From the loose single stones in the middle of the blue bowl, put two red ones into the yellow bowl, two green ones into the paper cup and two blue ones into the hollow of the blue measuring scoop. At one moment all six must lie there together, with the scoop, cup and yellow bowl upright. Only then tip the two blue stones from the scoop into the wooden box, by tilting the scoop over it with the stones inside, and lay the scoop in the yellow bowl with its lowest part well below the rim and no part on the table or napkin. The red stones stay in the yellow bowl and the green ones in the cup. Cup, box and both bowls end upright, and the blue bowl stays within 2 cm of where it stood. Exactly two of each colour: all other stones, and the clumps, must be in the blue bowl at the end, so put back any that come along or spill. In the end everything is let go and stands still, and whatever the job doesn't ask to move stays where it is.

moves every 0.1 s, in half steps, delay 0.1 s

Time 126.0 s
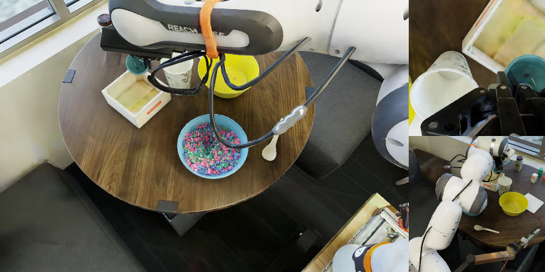C563 R464637375492599506401491507005e568568302

R495502513
R500502512
R502502510
R502502508
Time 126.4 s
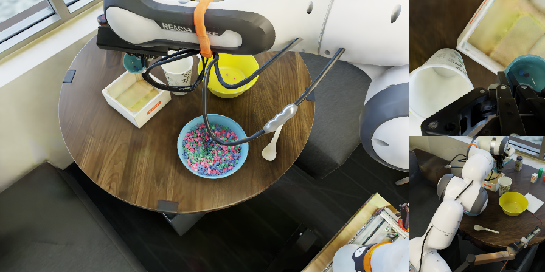C563 R462637376492600505401492507005e566571303

R499502506
R497504505
R498502502
hold
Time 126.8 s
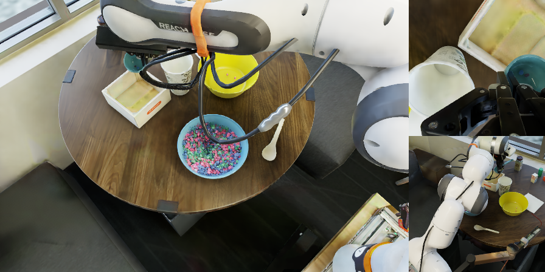C563 R462637377494600506400494507005e565572304

hold
hold
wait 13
R501500496518500496495
R499500494534500495495
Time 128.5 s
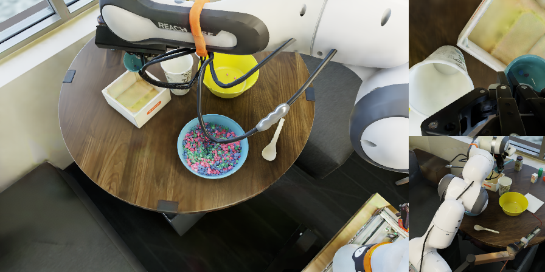C563 R462637378494600506400494508005e565572303

R496500489555500491495
R496500482567500488495
R501502477575500487495
R505502476577498488495
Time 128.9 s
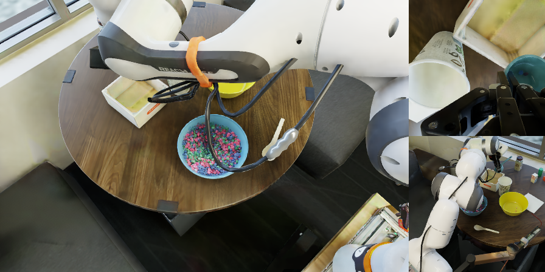C563 R460637377500595532400497507005e565567297

R510504478577498488495
R510504480575496489495
R506506478574496491495
R499506478572494491495
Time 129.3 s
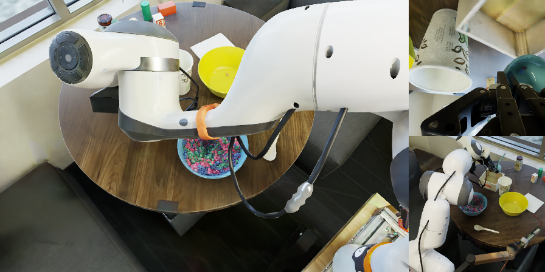C563 R461637375508570571400503508005e564562286

R497506478567494490495
R497504478563496489495
R496502478557498490495
R490502482553498491495
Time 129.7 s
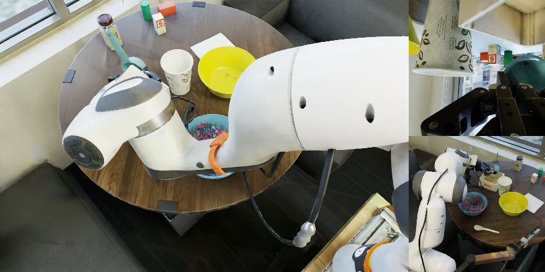C563 R462637372510545589400505508005e561561281

R487506484547498490495
R483508487541498491495
R482508491535498493495
R482508491529498494495
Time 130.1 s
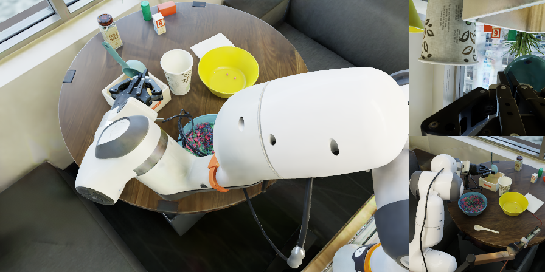C563 R462636370511521597401507510005e557564278

R482508493524498495495
R484510493517498494495
R485510495511498496495
R485510495507498496495
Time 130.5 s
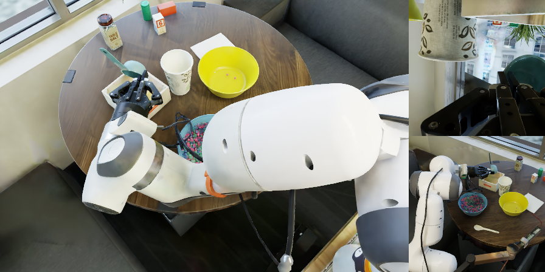C563 R462636369511510599401508511005e553566278

R485510495
R485512495
R485512495
R485512497
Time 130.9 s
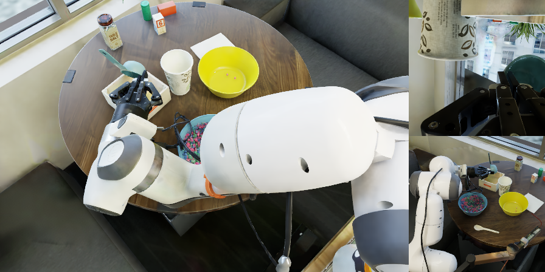C563 R462636369511507599401508510005e552567277

R487508499
R490504502
R493500504
R496498503
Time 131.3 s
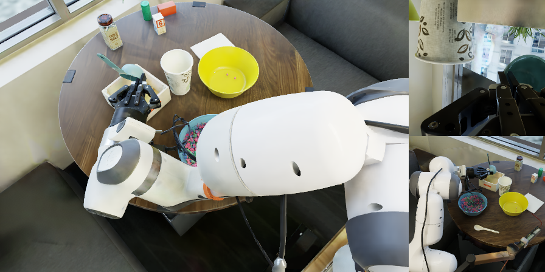C563 R460638368510507599401509510005e551568277

hold
hold
hold
hold
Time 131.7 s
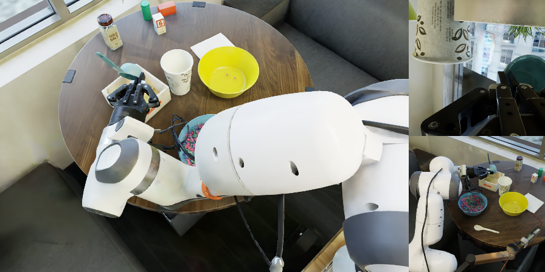C563 R460637369511507599401508510005e552568278

hold
R515488503485502505495
R529476504469506510495
R548462506448512517495
R561444508435512522495
R569436508428512525495
R575436505426512528495
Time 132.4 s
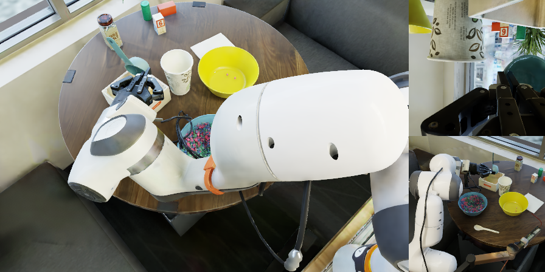C563 R466634370517529594401503517005e558562278

R586450503426510528495
R592464499426510528495
R604482499428510529495
R614494499428510529495
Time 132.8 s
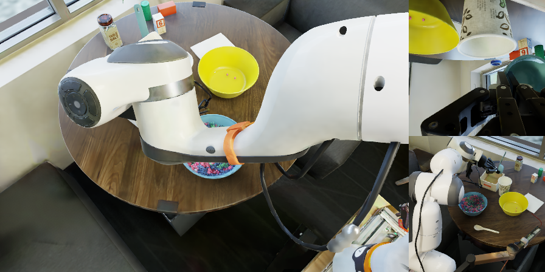C563 R479625374518567572404497528005e573553277

R622500499430510529495
R627502500431510531495
R627502500433512530495
R623504501435512532495
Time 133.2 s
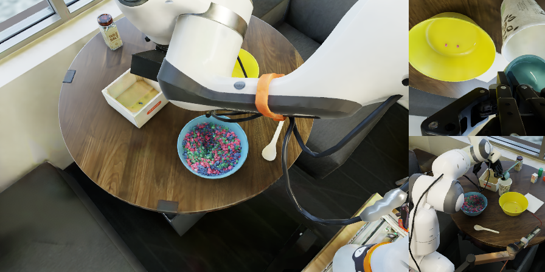C563 R495625375514588545407496536005e583549277

R614520499439512529495
R607536496442512526495
R582562493455508521495
R559582490465506518495
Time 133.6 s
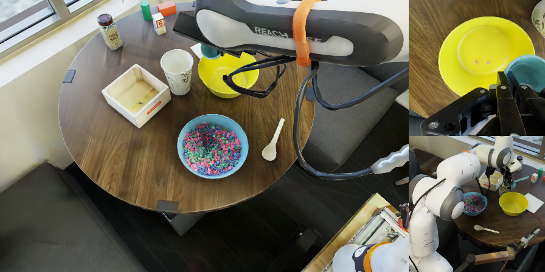C563 R513629378503599515410497544005e589548278

R532594487478504511495
R510598488488502509495
R498592492495500507495
R497584495499500506495
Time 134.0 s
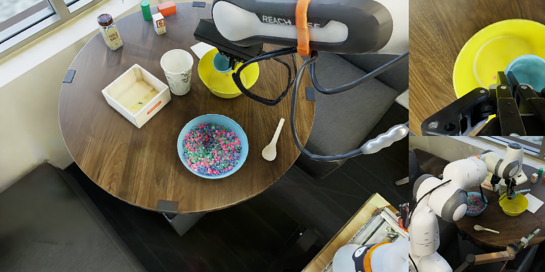C563 R519644377501600502411499546005e588549281

R497570496500500508495
R499562496502500508495
R499550496502500508495
R499544496501502506495
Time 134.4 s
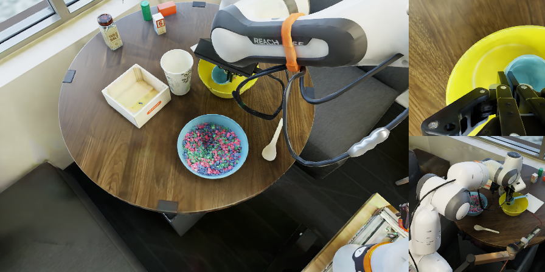C563 R519653377500600502411499546005e587550283

R500534498501502506495
R500526498501502506495
R500516498501502506495
R500508498501502506495
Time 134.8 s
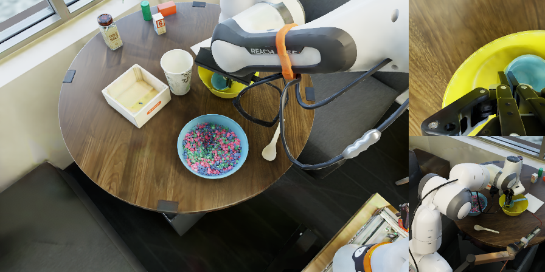C563 R519659377500600502411499546005e586551285

R500502500501502506495
R500500500501502506495
hold
R504498497
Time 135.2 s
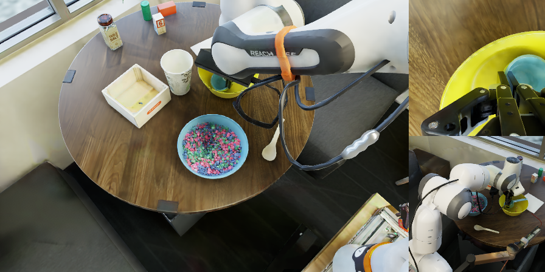C563 R518660377499600503411498546005e586551285

R504496497
R503496495
R503496495
R501496496
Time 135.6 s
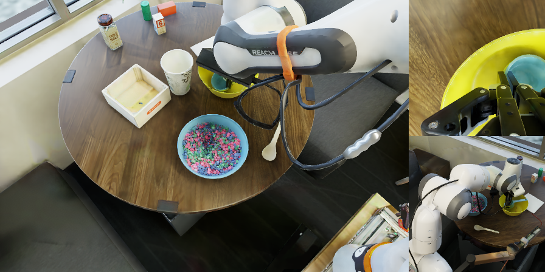C563 R519660377498600503412497547005e586551285

R500496498
hold
hold
hold
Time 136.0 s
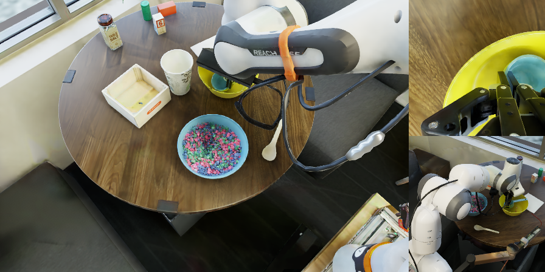C563 R519659377497600503412496547005e587551284

hold
R500502500500500500515
R500502500500500500515
R500502500500500500515
R500500500500500500505
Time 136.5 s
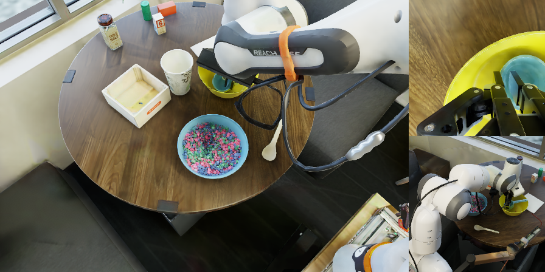C563 R519659377497600503412496547017e587551284

hold
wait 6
R500480500
R500460500
R500422500
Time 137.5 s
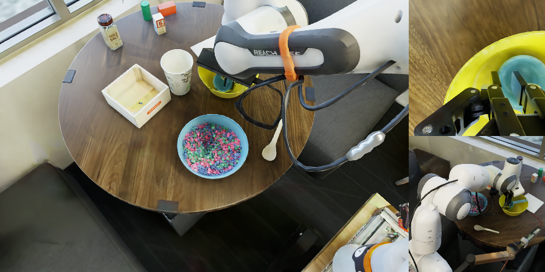C563 R519659377497600503412496547020e587550284

R504388497
R508372490
R513370483
R520388478
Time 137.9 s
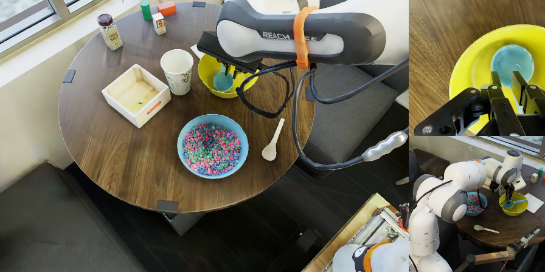C563 R519645376496600504412495547020e590548279

R521404475
R521424475
R520436479
R517452484
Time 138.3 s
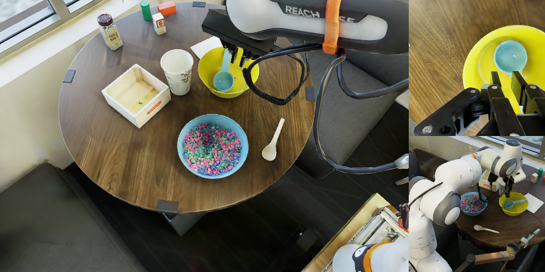C563 R521630373496600504412495546020e594546273

R514462489
R509476494
R506486499
R504492501
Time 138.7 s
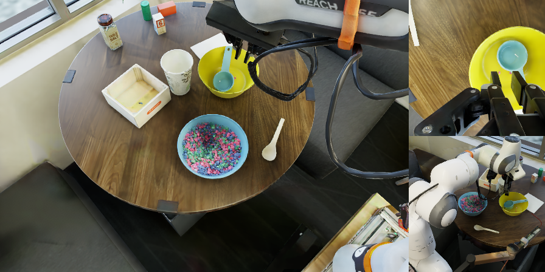C563 R523625371496600505411495546020e596545271

R504494501
R503496504
R499498504
R497500505
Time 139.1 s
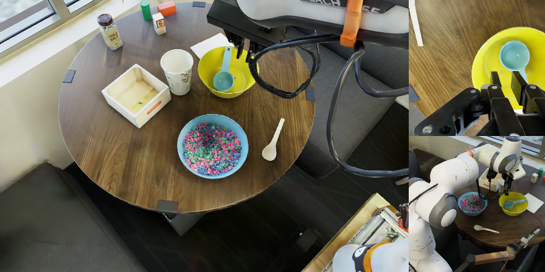C563 R524624370497600503412496546020e596545271

R497504505
R499504504
R498502502
hold
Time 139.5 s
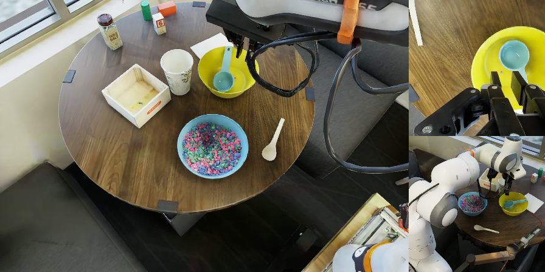C563 R523625371497600503412497547020e595546271

hold
hold
hold
hold
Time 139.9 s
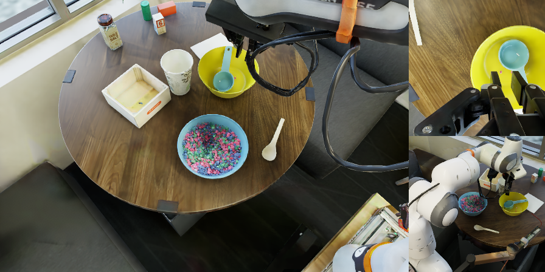C563 R523624371497600503412496547020e595546272

hold
hold
hold
hold
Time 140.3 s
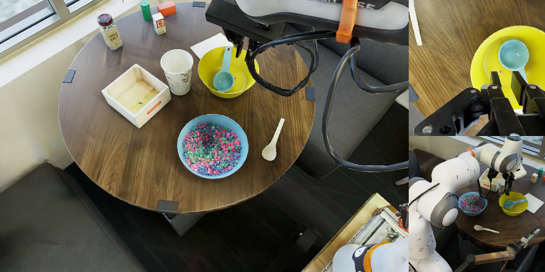C563 R523624371497600503412496547020e595546272

hold
hold
hold
hold
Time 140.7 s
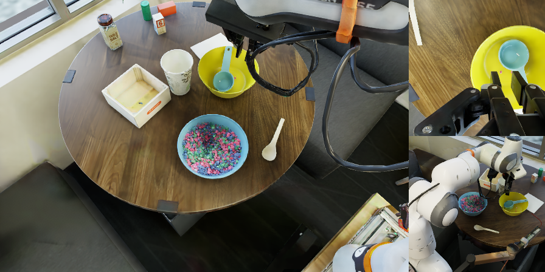C563 R523624371497600503412496547020e595546272

hold
hold
hold
hold
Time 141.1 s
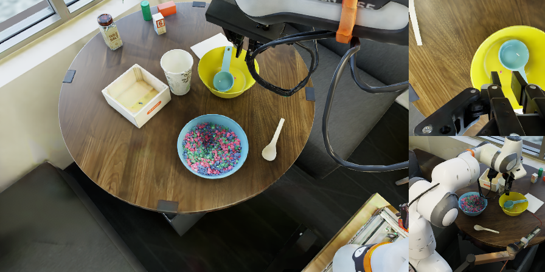C563 R523624371497600503412496547020e595546272

done
